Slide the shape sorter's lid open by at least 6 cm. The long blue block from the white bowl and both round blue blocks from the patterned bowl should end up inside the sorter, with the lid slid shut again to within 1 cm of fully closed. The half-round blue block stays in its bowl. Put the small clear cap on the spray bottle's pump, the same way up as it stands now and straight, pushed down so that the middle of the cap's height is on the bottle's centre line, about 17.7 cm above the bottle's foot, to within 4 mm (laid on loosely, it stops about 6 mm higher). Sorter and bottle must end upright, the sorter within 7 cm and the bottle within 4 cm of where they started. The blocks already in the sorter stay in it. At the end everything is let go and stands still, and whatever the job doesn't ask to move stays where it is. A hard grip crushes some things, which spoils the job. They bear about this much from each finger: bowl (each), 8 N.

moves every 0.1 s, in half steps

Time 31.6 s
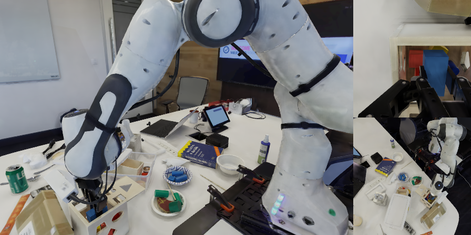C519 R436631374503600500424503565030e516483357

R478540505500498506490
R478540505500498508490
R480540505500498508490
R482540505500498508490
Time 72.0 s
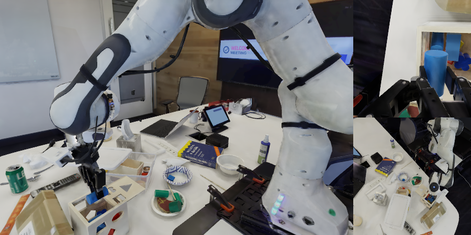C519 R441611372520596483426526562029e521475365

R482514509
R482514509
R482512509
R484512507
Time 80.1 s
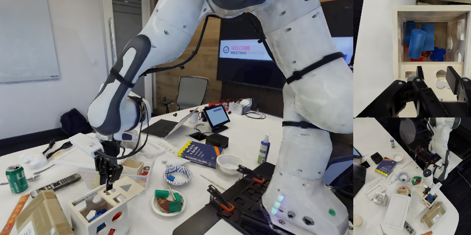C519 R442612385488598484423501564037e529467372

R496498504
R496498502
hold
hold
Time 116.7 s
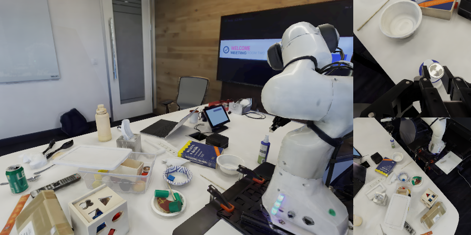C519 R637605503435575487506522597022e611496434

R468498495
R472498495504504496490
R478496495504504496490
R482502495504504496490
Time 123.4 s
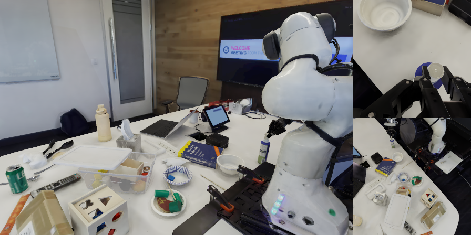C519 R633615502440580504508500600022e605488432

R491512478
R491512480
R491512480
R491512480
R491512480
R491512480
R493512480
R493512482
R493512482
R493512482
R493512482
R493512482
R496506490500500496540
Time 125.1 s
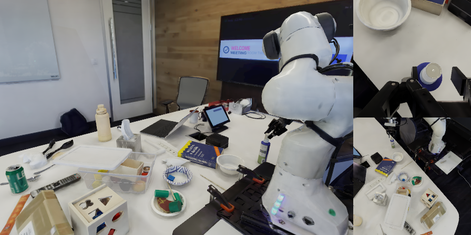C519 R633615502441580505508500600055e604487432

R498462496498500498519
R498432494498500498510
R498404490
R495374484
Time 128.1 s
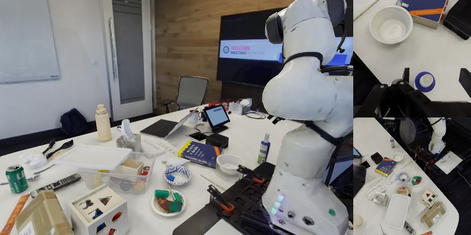C519 R633592501441581504508501600070e602474424

R500502504
hold
hold
hold
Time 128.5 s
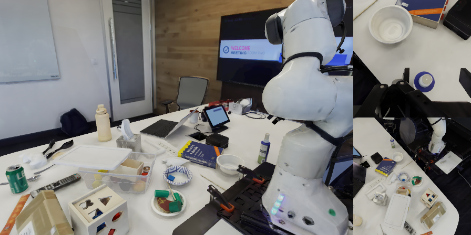C519 R632593502441581504508501600070e601475425

hold
hold
hold
hold
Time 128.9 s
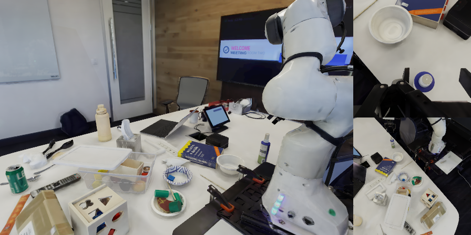C519 R632593502441581504508501600070e601475425

done
